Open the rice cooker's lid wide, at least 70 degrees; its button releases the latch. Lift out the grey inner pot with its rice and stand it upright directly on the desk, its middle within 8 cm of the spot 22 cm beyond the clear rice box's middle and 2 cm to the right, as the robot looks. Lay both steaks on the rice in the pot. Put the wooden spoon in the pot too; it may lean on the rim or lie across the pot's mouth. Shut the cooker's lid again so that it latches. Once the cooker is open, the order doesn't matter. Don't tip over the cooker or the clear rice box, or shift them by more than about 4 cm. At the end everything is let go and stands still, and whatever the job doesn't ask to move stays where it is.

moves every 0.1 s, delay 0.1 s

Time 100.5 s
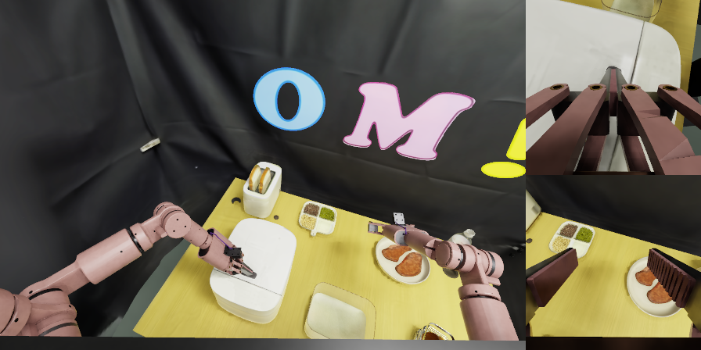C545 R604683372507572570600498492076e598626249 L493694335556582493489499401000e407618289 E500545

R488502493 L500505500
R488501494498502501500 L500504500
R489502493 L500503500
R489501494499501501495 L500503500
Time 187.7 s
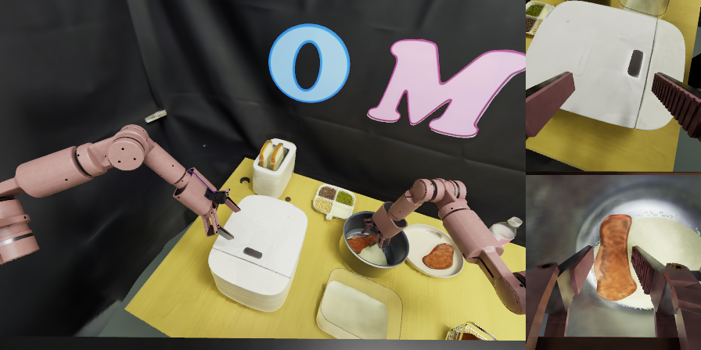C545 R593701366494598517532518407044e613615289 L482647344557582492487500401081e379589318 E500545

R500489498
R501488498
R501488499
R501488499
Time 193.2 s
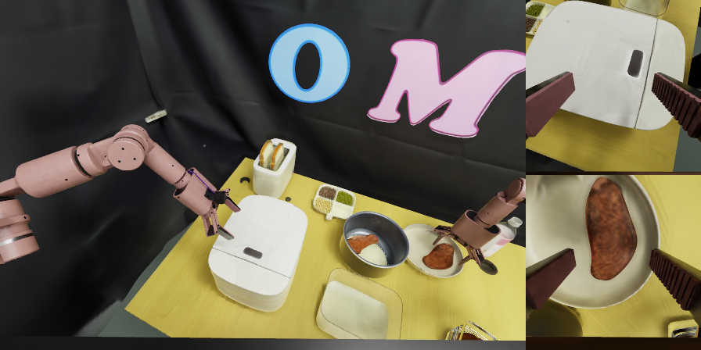C545 R654700349500600501556501417080e638607287 L482647344557582492487500401081e379589318 E500545

R500508500
R500507500
R499507500
R499506500
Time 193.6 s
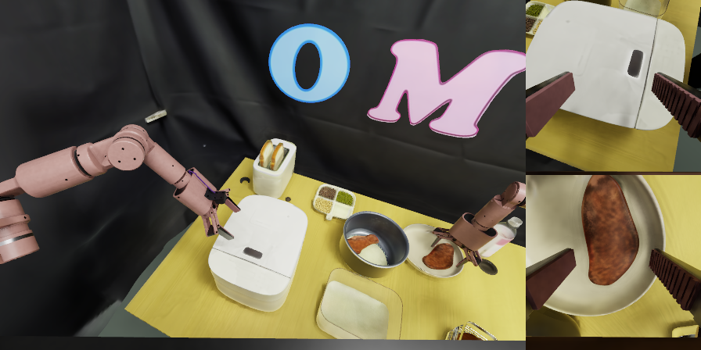C545 R654703349500600501555501417080e637607288 L482647344557582492487500401081e379589318 E500545

R500504500
R500503500
R500504500
R499505499
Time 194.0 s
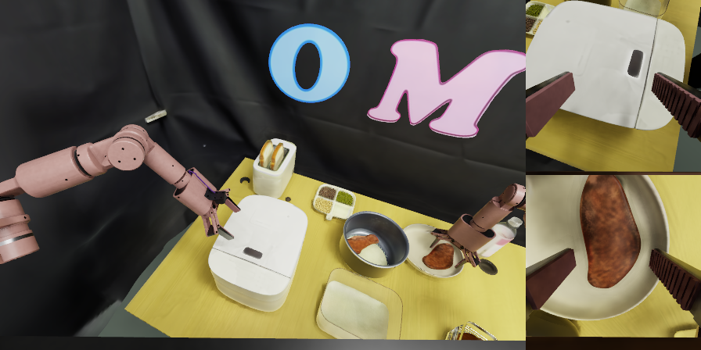C545 R654705349500600501555501417080e637607288 L482647344557582492487500401081e379589318 E500545

R499505500
R500504500
R500502500
R500502500
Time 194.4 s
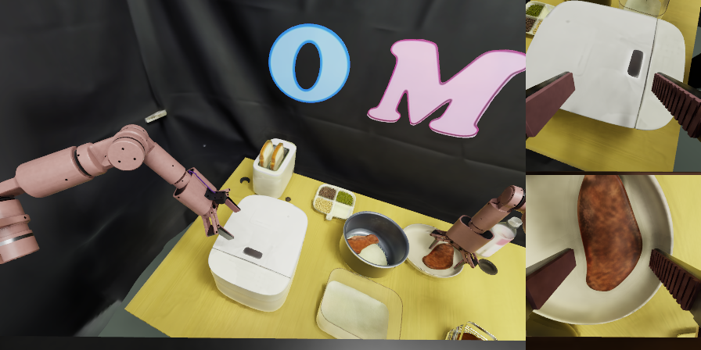C545 R654706349499600501555501417080e636607289 L482647344557582492487500401081e379589318 E500545

R500503500
R500503500
R500503500
R500503500
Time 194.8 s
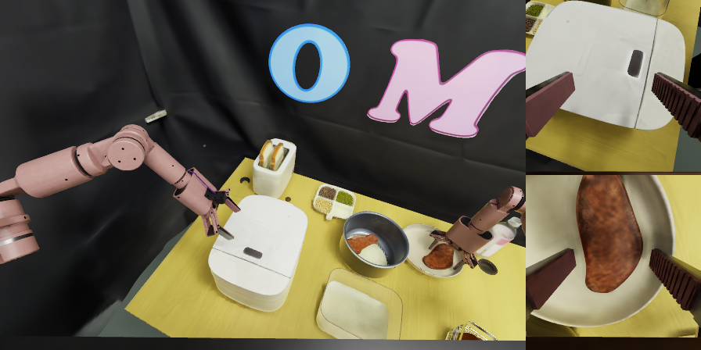C545 R654707349499600501555501417080e636607289 L482647344557582492487500401081e379589318 E500545

R499503500
R499503500
R500502500
R500502500
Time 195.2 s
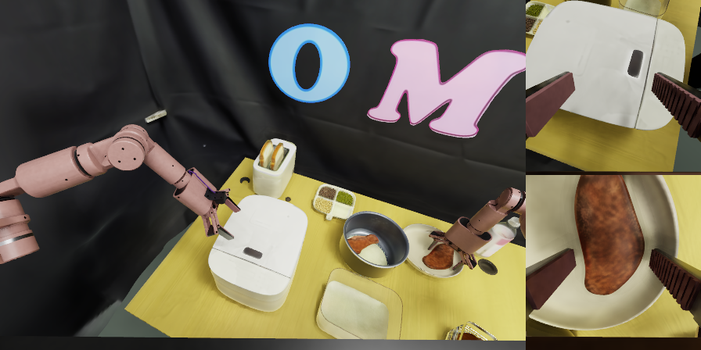C545 R654708349499600501555501417080e635607290 L482647344557582492487500401081e379589318 E500545

R500503500
R500503500
R500503500
R500502500500500500460
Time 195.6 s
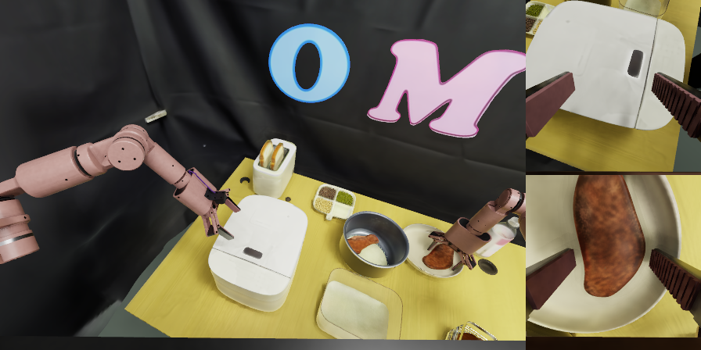C545 R654709349499600501555501417080e635607290 L482647344557582492487500401081e379589318 E500545

R499501500500500500460
R500501500500500500460
R500500500500500500460
R500500500500500500460
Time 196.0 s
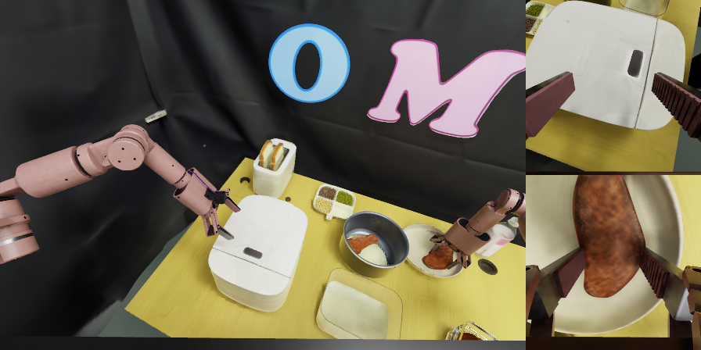C545 R654710350500600501555501417059e635607290 L482647344557582492487500401081e379589318 E500545

R500501500500500500460
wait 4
R500495500
R500489500
R501488500
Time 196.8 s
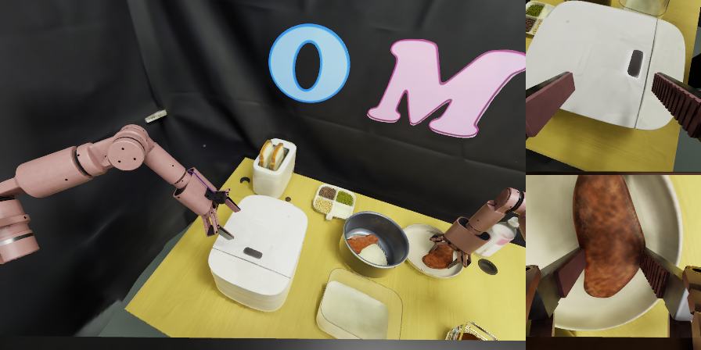C545 R653708349499600500556501417059e635607290 L482647344557582492487500401081e379589318 E500545

R501489500
R500488500
R500488500
R501488500
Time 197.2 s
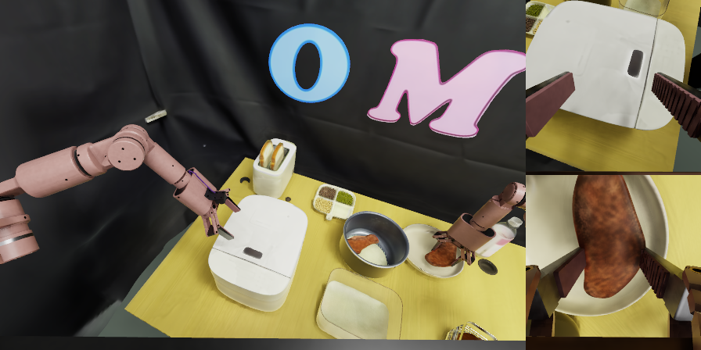C545 R653703349500600500556500417059e637607288 L482647344557582492487500401081e379589318 E500545

R501488500
R501488501
R500488501
R500488500
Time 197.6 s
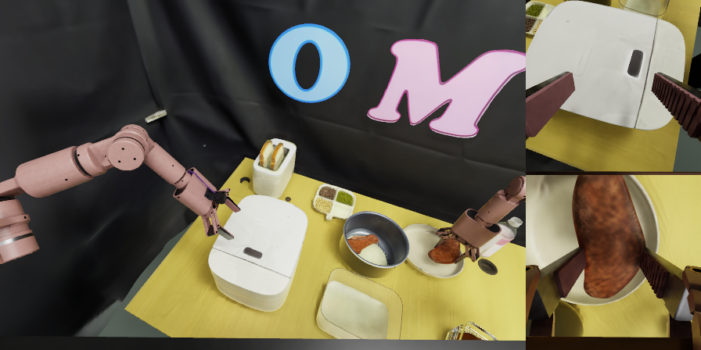C545 R653697349500600500556500417059e639607287 L482647344557582492487500401081e379589318 E500545

R501488500
R501488500
R500488500
R500488501
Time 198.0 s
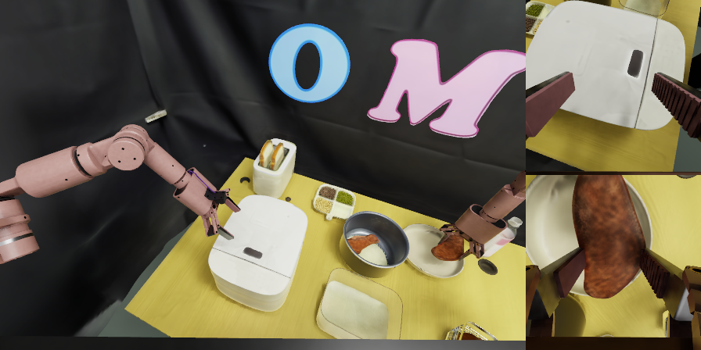C545 R654692349500600500556500417059e640606286 L482647344557582492487500401081e379589318 E500545

R501488501
R501487500
R500488500
R500488501
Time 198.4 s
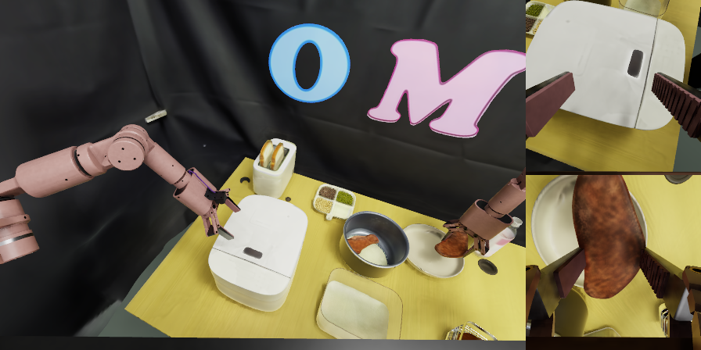C545 R654686349500600500556500417059e642605286 L482647344557582492487500401081e379589318 E500545

R501488501
R501488500
R500488500
R500488501
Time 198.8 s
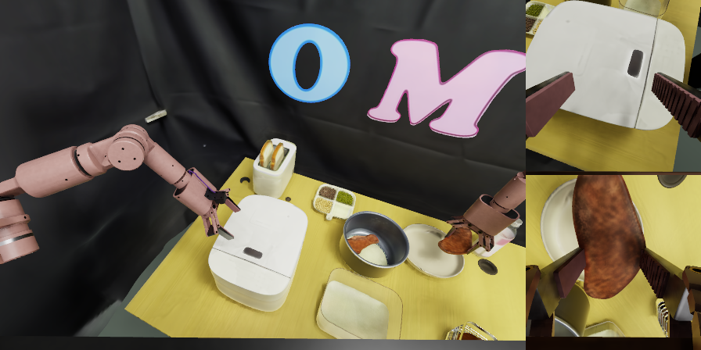C545 R654681349500600500556500417059e644604286 L482647344557582492487500401081e379589318 E500545

R501487501
R501487500
R500488500
R500493501
